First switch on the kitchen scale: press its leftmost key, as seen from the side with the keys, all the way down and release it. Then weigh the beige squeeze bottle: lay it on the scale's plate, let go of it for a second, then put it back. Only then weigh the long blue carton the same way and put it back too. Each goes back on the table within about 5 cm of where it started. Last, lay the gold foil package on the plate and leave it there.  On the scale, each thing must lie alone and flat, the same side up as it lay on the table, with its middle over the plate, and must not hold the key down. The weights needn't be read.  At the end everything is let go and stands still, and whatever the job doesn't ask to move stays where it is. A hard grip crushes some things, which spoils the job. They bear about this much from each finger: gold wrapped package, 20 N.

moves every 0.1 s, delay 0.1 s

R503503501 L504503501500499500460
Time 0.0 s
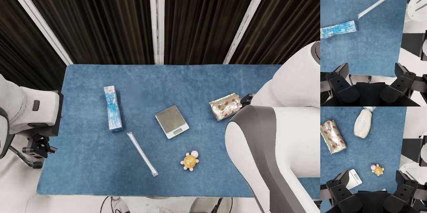C567 R553635289499600500500500400085e554550170 L427632289501600503503503400085e429550169

R506506502500502500500 L509506502500498500460
R516516504500504500500 L522514505500496500460
R525526506500507500500 L535523507499494500460
R537540509499510500500 L552535510499492500460
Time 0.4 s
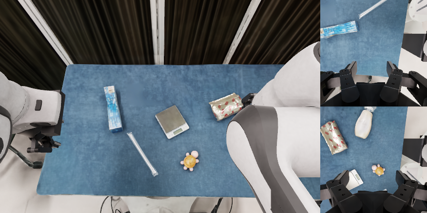C567 R554635289499600501500501400085e554550170 L428633290500600504504504400056e429550169

R545550511498512499500 L564545513498490499460
R550556512497513498500 L570550515497489499469
R552558513497513498500 L572553516496488499483
R551558514496513498500 L571553517496488499495
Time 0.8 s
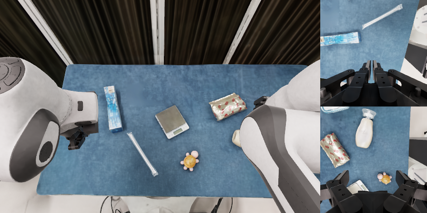C567 R566647293498600503487503401085e553547178 L446642293499600505514505401003e431548175

R551558514496513498500 L571552518496487498500
R548557513496513498500 L572551519496487498500
R546557512497512498500 L574549519496487497500
R538556511497510498500 L575549520496487497499
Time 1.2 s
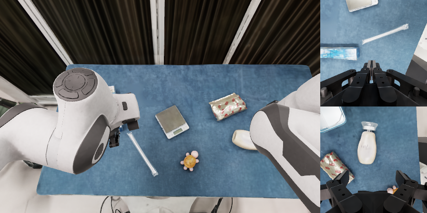C567 R580662296498600503474502403085e555543193 L465656297498600505525505403001e434544191

R532555510497508498500 L575550519496488497499
R521554507497505498500 L574551520496488498499
R513554506497503499500 L572552520496488499499
R507552504497502499500 L565552519496489499499
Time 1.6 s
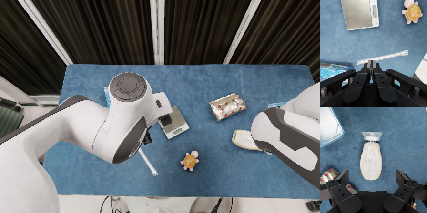C567 R588677298500600502467502405085e558542209 L485668301499600504537504407001e438543210

R504550503 L560553518496491499499
R502541503 L545553515497493499499
R501532503 L533553512497495499499
R500520503 L519552508498497500499
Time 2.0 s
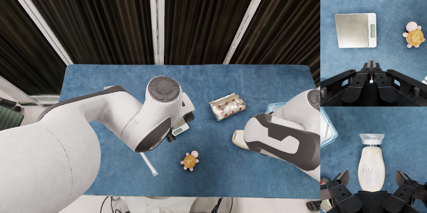C567 R590689298501600501466501406085e560544222 L501681304500600502545502411001e441547231

R499511504 L510551506
R498506504 L505545505
R498504504 L504539504
R497505503 L504529504
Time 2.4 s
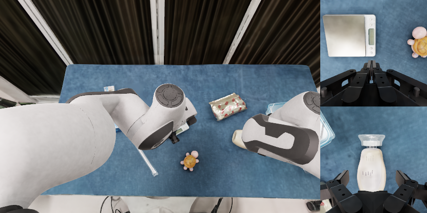C567 R590692298501600500465501406085e561545225 L504694305500600500546500411001e444553242

R498505503 L504522504499499500499
R499505502 L504515504
R501504501 L504510504
R501502500 L503508504
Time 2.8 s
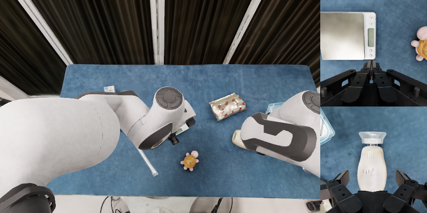C567 R589693299500600500466500406085e561545226 L504698305500600499547499412001e445555247

R501501500 L503508503
L503508502
L503508502
L503508502
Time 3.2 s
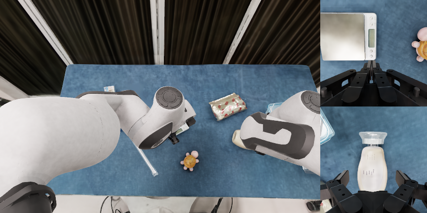C567 R589693299500600500466500406085e561545228 L504699306500600499547499412001e445556247

L503506502
L502504501
hold
hold
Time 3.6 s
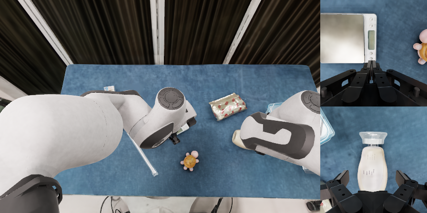C567 R589693299500600500466500406085e561545228 L505701306500600499547499412001e446557249

L499498500
L499497500
L499498500
L498498499
L498498499
L498498499
L498498499
L498498499
L499503499
L500507499
L501510499
L502513498
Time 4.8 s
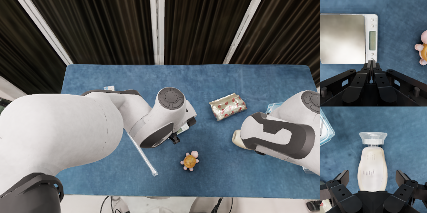C567 R590693299500600500466500406085e561545228 L505701307500600500547500412001e446557249

L503513497
L503511497
L503510497
L502508498
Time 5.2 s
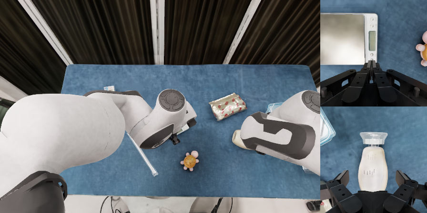C567 R590693299500600500466500406085e561545227 L505702306499600500547500412001e446558250

L502507499
L502506499
L502506499
L502505499
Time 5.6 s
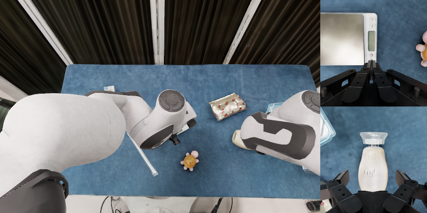C567 R590693299500600500466500406085e561545227 L505703306500600500547500412001e447558250

L501504500
L501504501
L501505502
L501506502
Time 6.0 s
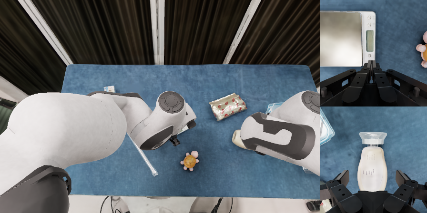C567 R589693299500600500466500406085e561545227 L505705306500600499547499412001e447559251

L501507502
L501508502
L501509502
L501510502
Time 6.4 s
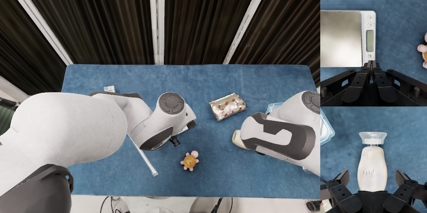C567 R589693299500600500466500406085e561545227 L505706306500600500547500412001e447560252

L501510502
L501509502
L501509501
L501509501
L501509501
L501509501
L501509501
L501509501
L501509501
L501509501
L501509501
L501509501
L501509501
R501504500 L501503501
R501508500 L501497501
R502518500 L500478501
R502528500500501500500 L499460501
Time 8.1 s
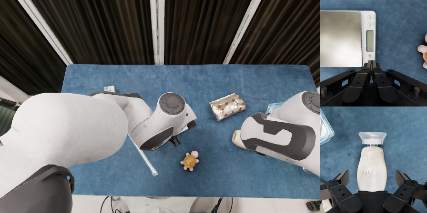C567 R589693299500600500466500406085e561546228 L505706306500600500547501412001e447559251

R503534502 L487440501
R503539503 L474423500
R502534504 L449425499
R501528506 L429433496
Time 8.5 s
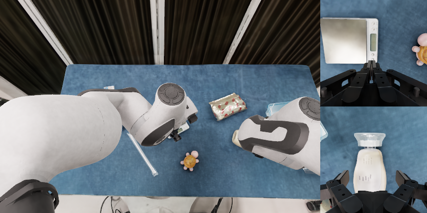C567 R590699297500600500465500406085e562547232 L505695309501600500548499412001e444555246

R501519507 L412455491
R502512509 L405473487
R503508510 L413486485
R503507510 L424492485
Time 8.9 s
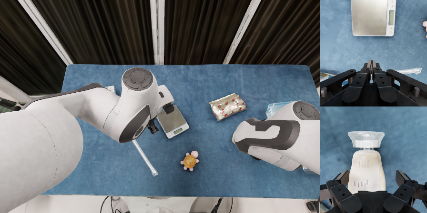C567 R589703296500600499465499406085e562549237 L482682311500600501547501412001e438547231

R503507510 L448493487
R503508508 L467493489
R503508505 L485492490
R503506502 L494491490
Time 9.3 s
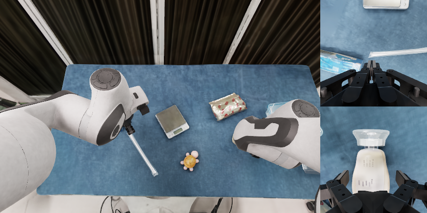C567 R589704299500600500465500406085e563550238 L466683311498600499548500412001e435545227

R502503500500501500460 L498491490
R501500500500501500460 L498491490
R500497500500500500460 L498491490
R499496500500500500460 L498491490
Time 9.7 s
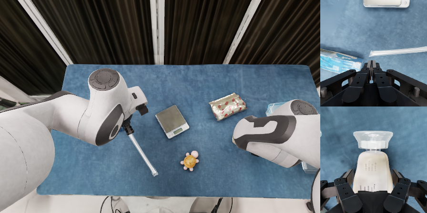C567 R590706299500600500465500406063e563551241 L465683310499600499548500412001e435545226

R499497498500500500460 L498491491
R498498498500500501460 L498492494
R498498498500500501460 L499494496
R498498498500500501460 L499497499
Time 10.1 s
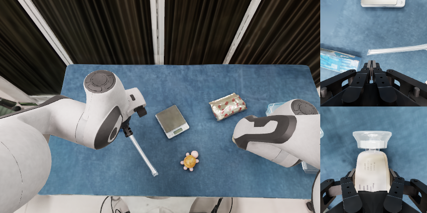C567 R590706299500600500465500406055e563551241 L465681308500600500547500412001e435544223

R499498498
R499498498 L500502501
R499498498 L501503501
R499498498 L501503501
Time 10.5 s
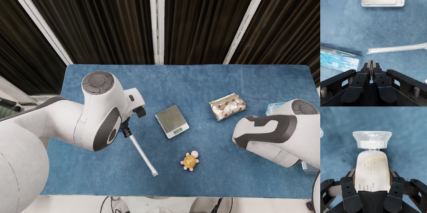C567 R590706299500600500465500406055e564551241 L464680308500600501547501412001e435544221

R499498498 L502503501
R499498498 L502503502
R499498498 L502502502
R499498498 L502502502
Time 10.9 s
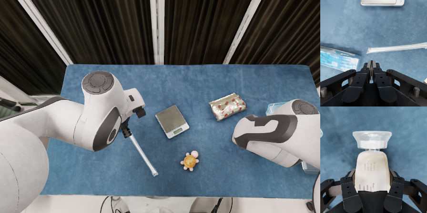C567 R590706299500600500465500406055e564551240 L464680307500600500547500412001e435544221

R499493499 L502502503
R499489500 L502502503
R500476500 L502502503
R500464501 L502502502
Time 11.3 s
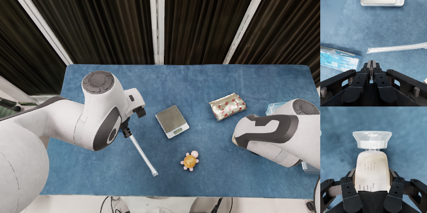C567 R590705299499600499465499406055e563550239 L464680308500600500547500412001e435544221

R501454500 L501502501
R502447499
R501459498501501497490
R501474498501501497490
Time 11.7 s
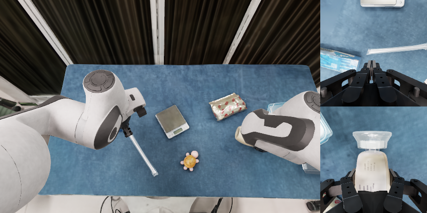C567 R590693299497600499466498406055e562546229 L465681308500600499547499412001e435544222

R500489498500501497490
R501499498500501497490
R502503499499502497490
R503503500499502497490
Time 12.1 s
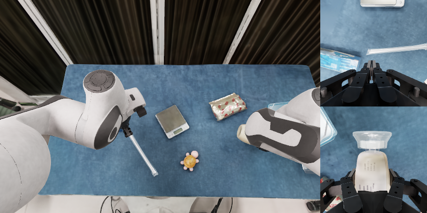C567 R589688299497600501466500406055e560544222 L465681308500600499547499412001e435544223

R503502502
R502502503
R501502503
R501502503
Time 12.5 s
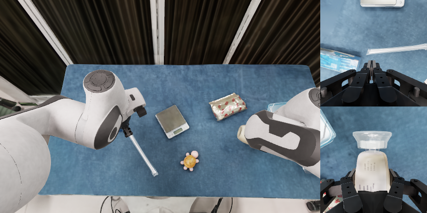C567 R590688298500600499465499406055e560544222 L465681308500600499547499412001e435544223

R502502503
R502502502
R501502501
R501502501
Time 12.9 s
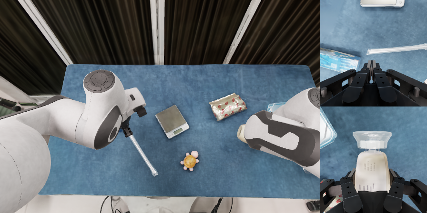C567 R590689299500600500464500407055e561544222 L465681308500600499547499412001e435544223

hold
hold
R501499502
R501499502
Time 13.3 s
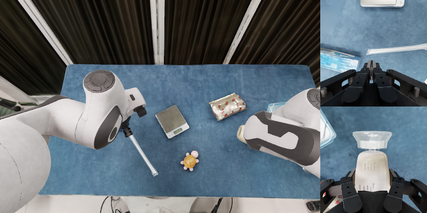C567 R590689298500600500464500407055e561544223 L465681308500600499547499412001e435544223

R501499502
hold
hold
hold
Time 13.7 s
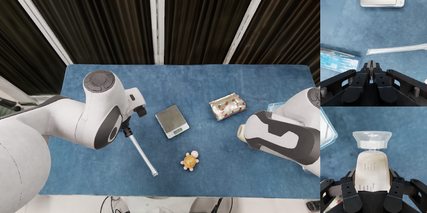C567 R590689299500600500464500407055e560544223 L465681308500600499547499412001e435544223

hold
R495496500
R490492502
R476489507
R463485511
R443486516
R430487519
R420489521
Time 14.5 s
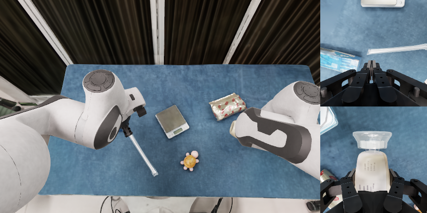C567 R580688304500600499464500407055e559544224 L465680308500600499547499412001e435544222

R415491522
R414493523
R415495525
R416499527
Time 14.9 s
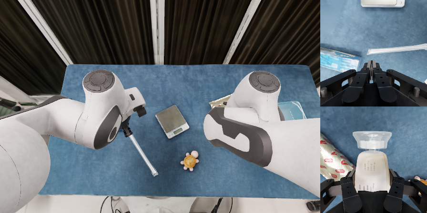C567 R555685311501600501465501406055e554544225 L465680308500600499547499412001e435544222

R417503528
R420509528
R423514528
R435521525
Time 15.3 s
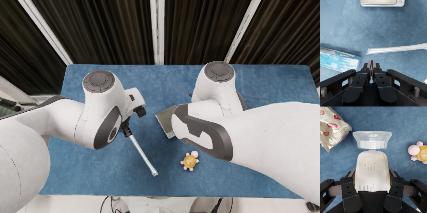C567 R529685318500600501465501406055e548547232 L464681308500600499547499412001e435544222

R445525522
R462527517
R475527513
R487523510
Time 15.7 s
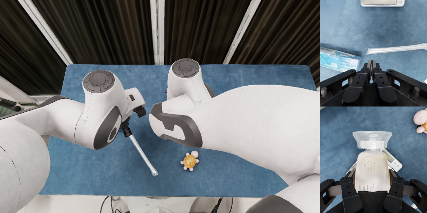C567 R513693323500600499465499406055e543552243 L464680308500600499547499412001e435544222

R494520507
R497514505
R499510503
R499505503
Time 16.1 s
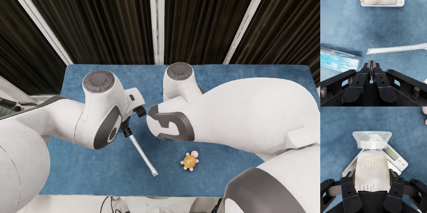C567 R510700325500600498465498406055e541556249 L464680308500600499547499412001e435544222

R500502503
R500500504
R500499503
R500499503
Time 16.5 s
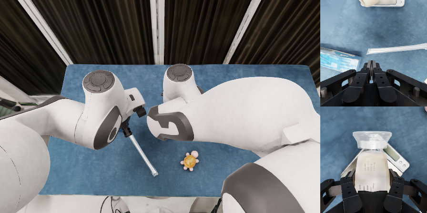C567 R510701325500600498465498406055e541556250 L464680308500600499547499412001e435544222

R500499503
R500499503
R500499502
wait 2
R499499500501500500530
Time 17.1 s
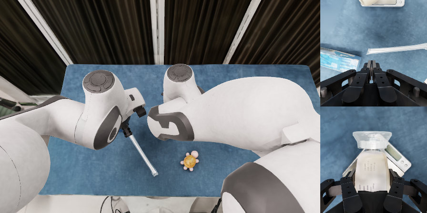C567 R511701325500600499464499407055e541556250 L464680308500600499547500412001e435544222

R499499500500500500530
R500499499500500500530
R501500499500500500523
R501500499500500500512
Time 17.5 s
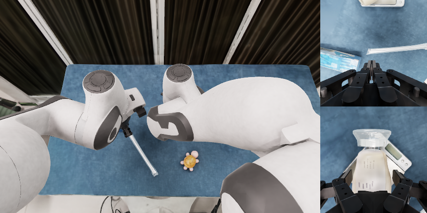C567 R510701326500600500464500407079e541556250 L465680308500600499547500412001e435544222

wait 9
R501495498
R501490498
R501485498
R501480498
R501482497
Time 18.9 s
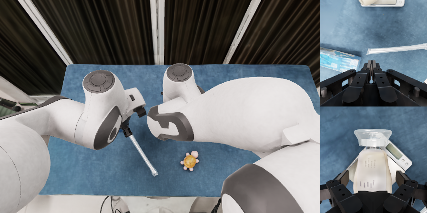C567 R510700326500600501464501407085e541556249 L465680308500600499547500412001e435544222

R501486496
R501491494
R501495494
R501496493
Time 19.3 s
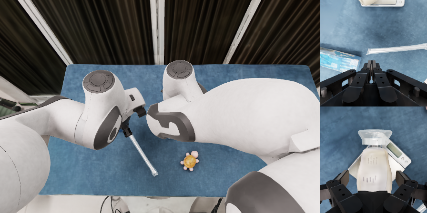C567 R510697327500600502464501407085e541555247 L465680308500600499547500412001e435544222

R500496494
R500496495
R499496496
R499497498
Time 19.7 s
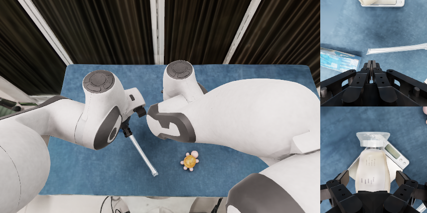C567 R511696326501600500464501407085e542554247 L465680308500600499547500412001e435544222

R498498498
R499500499
hold
hold
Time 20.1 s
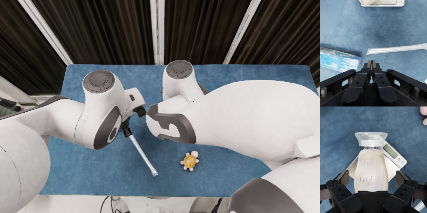C567 R510695325501600500464500407085e542554246 L465680308500600499547500412001e435544222

hold
R500501502
R500501502
hold
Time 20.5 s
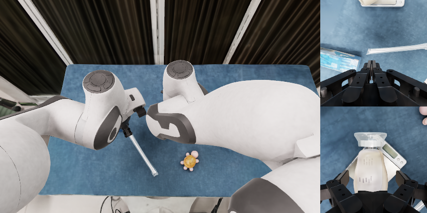C567 R510695325500600500464500407085e542554246 L465680308500600499547500412001e435544222

hold
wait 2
R500508502
R500514503
R500519504
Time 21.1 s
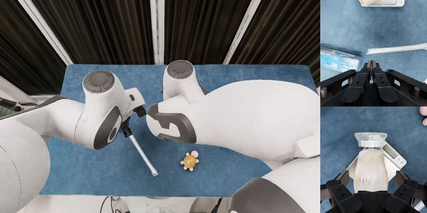C567 R510696325500600500465500407085e542554246 L465680308500600500547500412001e435544222

R500522505
R500519505
R500513506
R500508507
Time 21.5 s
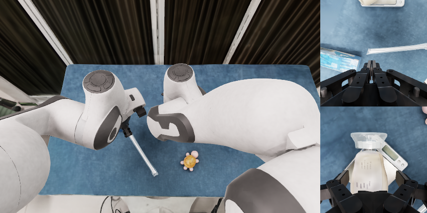C567 R510700324500600499464499407085e541555248 L465680308500600500547500412001e435544222

R500504508
R500503508
R500503508
R501504507
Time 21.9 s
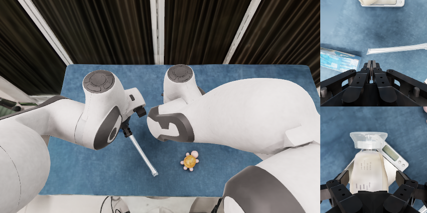C567 R510700324500600499464499407085e541556249 L465680308500600500547500412001e435544222

R501504505
R501504503500500499460
R501503502500500499460
R500501501500499499460
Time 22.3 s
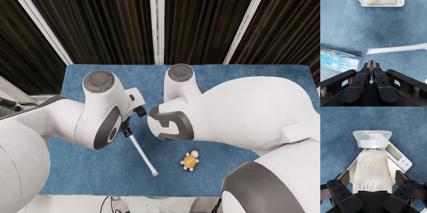C567 R511701326499600500464499407076e541557250 L465680308500600500547500412001e435544222

R500499500500499499460
R500500498500500499460
R501501497500500499460
R501501497500500499460
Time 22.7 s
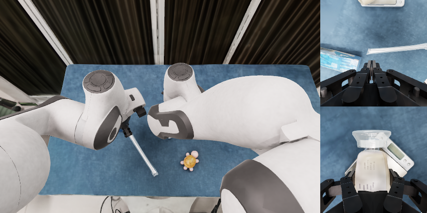C567 R510701327499600500464500407055e541557251 L465680308500600500547500412001e435544222

R501501497500500499460
R501501496
R501501496
R501501496
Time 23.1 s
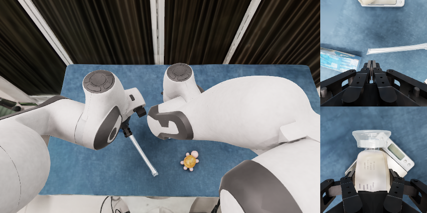C567 R510701327500600500465500406055e541557251 L465680308500600500547500412001e435544222

R501501496
R501501496
R501501496
R501500497
